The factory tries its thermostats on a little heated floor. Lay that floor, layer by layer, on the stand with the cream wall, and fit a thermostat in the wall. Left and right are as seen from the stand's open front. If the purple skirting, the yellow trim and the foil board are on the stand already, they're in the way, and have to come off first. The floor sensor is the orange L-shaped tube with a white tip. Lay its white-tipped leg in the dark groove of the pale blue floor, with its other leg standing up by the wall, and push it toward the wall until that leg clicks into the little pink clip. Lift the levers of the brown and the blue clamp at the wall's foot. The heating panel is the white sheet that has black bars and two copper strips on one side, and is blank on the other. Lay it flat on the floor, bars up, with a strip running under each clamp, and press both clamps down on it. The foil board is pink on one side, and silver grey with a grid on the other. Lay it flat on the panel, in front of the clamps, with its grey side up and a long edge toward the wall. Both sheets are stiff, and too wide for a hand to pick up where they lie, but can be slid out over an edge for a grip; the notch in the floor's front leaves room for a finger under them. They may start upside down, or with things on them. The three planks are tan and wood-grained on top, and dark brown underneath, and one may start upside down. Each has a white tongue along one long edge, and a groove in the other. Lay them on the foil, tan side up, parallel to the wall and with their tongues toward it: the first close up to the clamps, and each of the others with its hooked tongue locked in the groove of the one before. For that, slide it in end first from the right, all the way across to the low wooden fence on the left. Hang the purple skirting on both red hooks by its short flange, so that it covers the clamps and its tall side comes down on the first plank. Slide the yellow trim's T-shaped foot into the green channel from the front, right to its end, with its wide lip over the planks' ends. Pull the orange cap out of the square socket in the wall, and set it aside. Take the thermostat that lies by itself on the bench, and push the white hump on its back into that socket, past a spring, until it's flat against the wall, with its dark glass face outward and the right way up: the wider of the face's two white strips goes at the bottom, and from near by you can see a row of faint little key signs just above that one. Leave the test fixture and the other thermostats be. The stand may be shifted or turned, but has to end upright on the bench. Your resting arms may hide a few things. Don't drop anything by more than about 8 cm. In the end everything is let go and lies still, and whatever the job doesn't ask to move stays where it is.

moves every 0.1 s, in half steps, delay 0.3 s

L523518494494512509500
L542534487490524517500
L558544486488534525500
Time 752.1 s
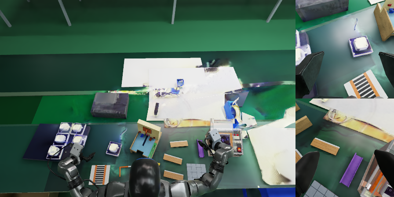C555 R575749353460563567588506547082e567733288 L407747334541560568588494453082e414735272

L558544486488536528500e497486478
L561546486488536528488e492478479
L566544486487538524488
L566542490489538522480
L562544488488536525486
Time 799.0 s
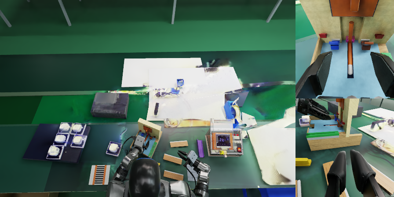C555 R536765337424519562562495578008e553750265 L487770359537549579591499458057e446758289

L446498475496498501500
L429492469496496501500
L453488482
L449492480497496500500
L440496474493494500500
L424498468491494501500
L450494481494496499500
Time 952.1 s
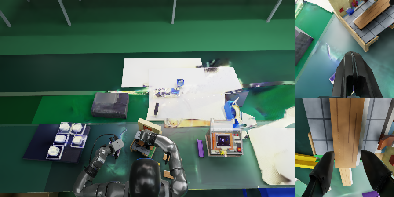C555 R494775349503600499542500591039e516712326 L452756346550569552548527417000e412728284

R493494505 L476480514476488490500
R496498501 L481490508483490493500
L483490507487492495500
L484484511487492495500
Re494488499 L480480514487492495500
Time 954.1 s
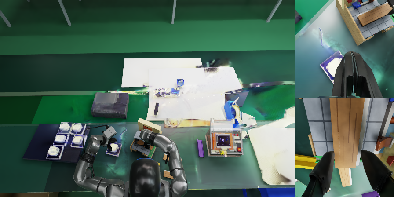C555 R493774350502600500542499591039e515710326 L444751349553578532560491421000e413721295

R497504502
R493508505
R490512507
R493512507502502499490
R497514510
R500514507
R502510506
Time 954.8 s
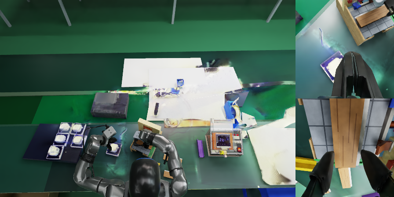C555 R491775350501600501542499591039e513710325 L444751349553578532560491421000e413720295

R501506504
R501506502
R501506502
R500504500
R500504500
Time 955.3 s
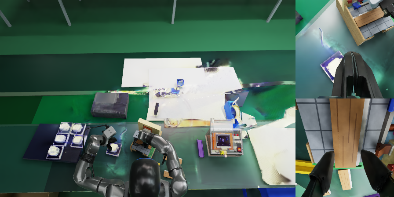C555 R491776351502600500543499590039e511712325 L444751349553578532560491421000e413720295

hold
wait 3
R500502500500500500514
R500502500500500500513
R499500498500500500510
hold
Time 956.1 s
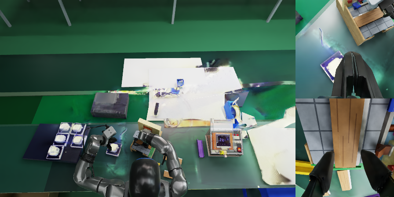C555 R491777352502600501543499590040e511712325 L444751349553578532560491421000e413720295

hold
hold
R518480490
R536458482
R542452473504500509500
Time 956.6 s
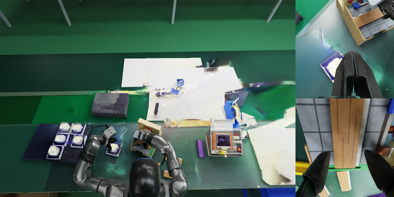C555 R491777352502600501542498591051e513712325 L444751349553578532560491421000e413720295

R534460469510498518500
R523474470513498525500 L525516497505490497500
R510482473515496529500 L551532496511480495500
R505484479516496530500e583498479 L569536491513476491500
R503484481517496532500e578498472 L570532492514474492500
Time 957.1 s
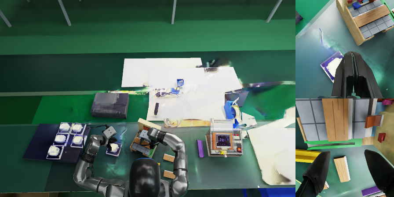C555 R502770349498600506546496589051e529708326 L444751349553578533561492421000e413722294

R506486481517498532500 L566534490514472492500
R509490479515498529500 L564538490513474494500
R507484485519498531500 L561540489512474496515
R509484489521498529500 L564542490513474498515
R509482491521498529500 L564542487513476498511e557556470
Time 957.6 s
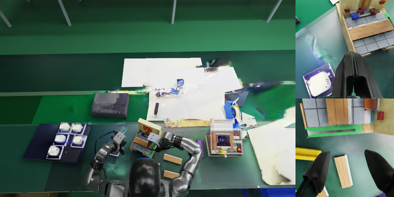C555 R508768345479596518549495587051e548709320 L459760349550570551574495433000e420739293

R506482491521496529500 L564542487513476498517e551544464
R510482490522496531500 L576540486515478494516
R511482492523496530500 L583538486514480492508
R516480491526498533500 L552524490510488498531
R520480491529498538500 L530510491504498499531
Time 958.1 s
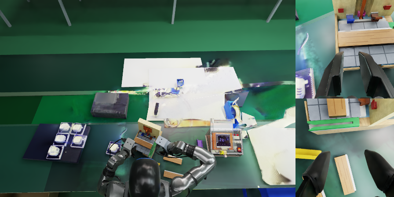C555 R513767342462587530552494585051e562709307 L472769348539563567587499451025e433753288

R526482489531498541500 L516502491502502499518
R526482489531496541500 L515502490
R530484491531496541500 L516502489
R538486491531498541500 L516502489
R540490491528500539500 L511500492
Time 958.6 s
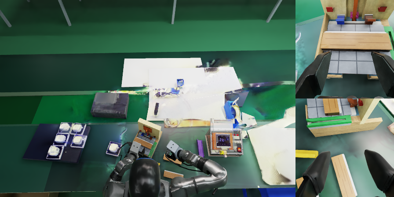C555 R521766340443569546557493582051e570707291 L479773348533558574591501459059e439757284

R538490491524502534500 L508500494
R531492493520502528500 L505500497
R523494494513500515500
R521496495509502513500
R520498493506502513500
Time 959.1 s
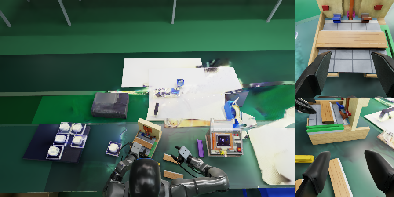C555 R529765338428540557560493580051e571710288 L480773346535558573590500457059e439757283

R520500493506504513500
R521500495506504513500
R521500492506504513500
R523500494506504513500
R519500496504504509500
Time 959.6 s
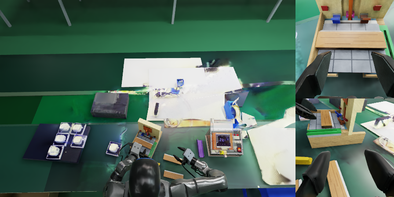C555 R533764338425528560560493579051e571715288 L481773346535558573590500457059e439757283

R512502496
R508502494
R505504494
R505504494
R505504494
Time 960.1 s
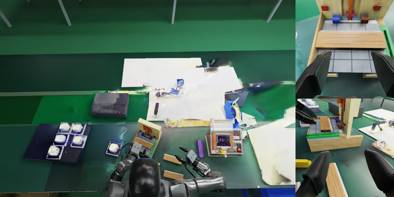C555 R535764338424519562562494578051e571719288 L481773346535558573590500457059e439757283

R504502495
R503502498
hold
hold
hold
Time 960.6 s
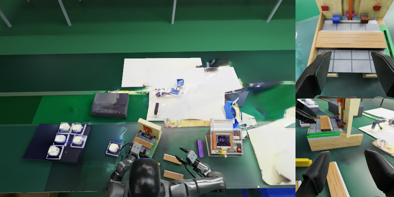C555 R535764337424520562562495578051e571719288 L481773346535558573590500457059e440757283

L501508502
L503516505
L505522507
L505524507
L502518503
L501510502
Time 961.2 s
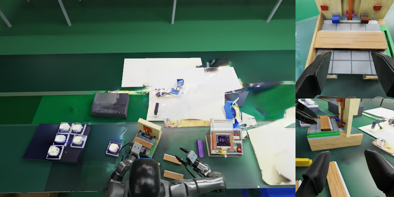C555 R535765337424520562562495578051e571719288 L481774347535558574591499457059e440757283

L504504512
L509502523
L515502531
L515504531
L509504520
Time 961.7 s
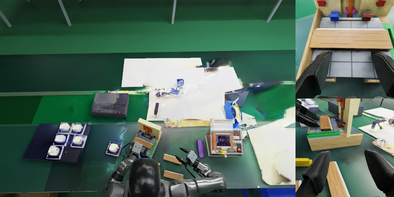C555 R535765337424520562562495578051e571719288 L482776349535558574591499458059e440757284

L506502515
L506500515
L505500511
L502500506
hold
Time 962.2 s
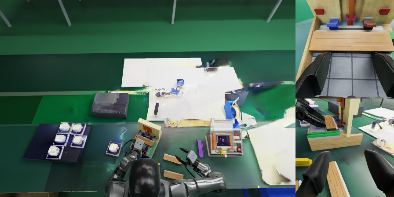C555 R535765337424520562562495578051e571719288 L484777354535558573591499458059e443757289

hold
L496488491
L491476480
L493476483
L496488491
L496498498
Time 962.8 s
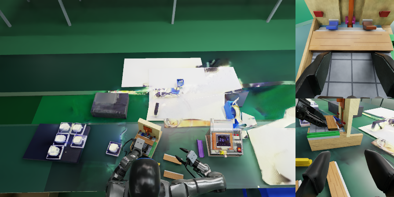C555 R535765337424520562562495578051e571719288 L485776354535558574590500457059e443757289

hold
hold
hold
R508518494494490492500 L475492513499514496500
R517538486490482485500 L450484526501530494500
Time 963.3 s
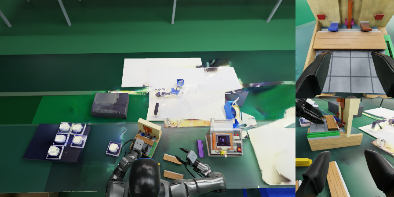C555 R535765337424520562562495578051e571719288 L484774352535558574590500457059e442757289

R518538490490484485500 L453482528503526493500
R518540490490484485500 L456484528502528489500
R519544489489480484500 L449488531504532488500
R518540490490482485500 L441490534504526492500
R522544490489480484500 L450498530505530494460
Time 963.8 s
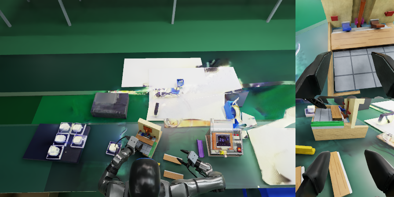C555 R538770335420528554555495584051e571721288 L476773355546558567583498445059e432752291

R522548487487480482500 L454504525505534497460
R519538492492484486500 L459508519504524502473
R518532495492486486506 L476512507503522505483
R517530496494488487506 L487512502503522505489
R517528496494488487500 L487512502505520507495
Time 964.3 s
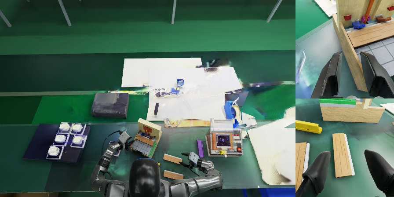C555 R542779331417542537540497592051e569726290 L466773360564555554567494426023e424744294

R515524497493490490500 L487510502503516505500
R511514502495494493500 L490504502503512505500
R506506505500498497505 L490504502503512505500
R503500508502500499505 L493506500503514505500
R499498508 L493508500503516505500
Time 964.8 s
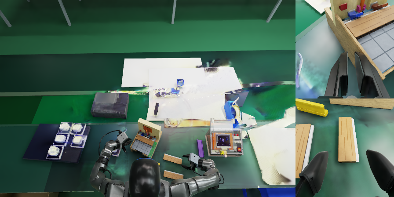C555 R545786328418550526530500595056e567730292 L464777359571556544555495417010e424743297

R499500506 L494510499503518505500
R499500506 L494510499503518505500
R499500506 L494504502503510505500
R501498504 L496498505
L497494507
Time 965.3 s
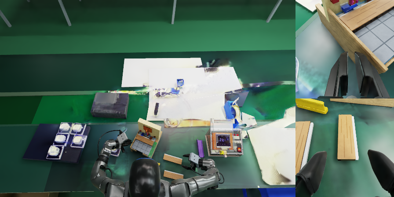C555 R545786329418551525529500596061e567731292 L464779357574557535544497411010e425742299

L496494508
L496492508
L496494505
L498496504
L498496504
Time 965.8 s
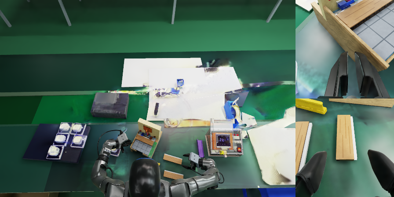C555 R545786329418551526530500595061e567731293 L464780357574558533541498409010e426742300

L497498502
hold
hold
hold
R490514502
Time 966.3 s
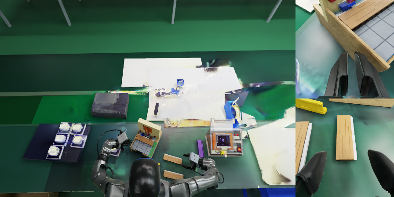C555 R545786329418551526530500595061e566731293 L463779358574558533542499409010e426742300

R482522505
R481528504
R487524502
R490522500
R492518499
R492518499
R493518497
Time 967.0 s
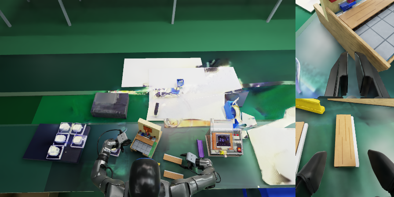C555 R541790331417550526530500595061e564735294 L463779358574558533542499409010e426742300

R492518499
R494514499
R498508497
R499506496
R501504494499498498460
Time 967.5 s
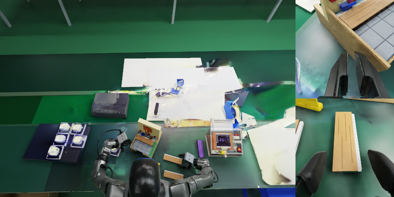C555 R539793331418550526530500595061e563737295 L463779358574558533542499409010e426742300

R501504494499498498460
R501504494499498498460
R499502496499500498461
R499502496499500498461
R499502496497500500461
